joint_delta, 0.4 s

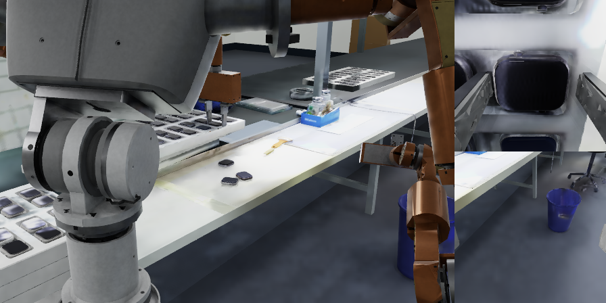R joints 98 -89 -63 -118 25 31 -7, 420 -459 100, 93 -1 -37, -2 -100 -4, 84. L joints -11 101 -48 -39 -41 99 -29, 594 38 113, 0 -2 -100, -40 -92 2, 49. Camera -713 -335 500, 91 24 -34, 25 -97 0

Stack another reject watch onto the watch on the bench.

L504484499493496502509497
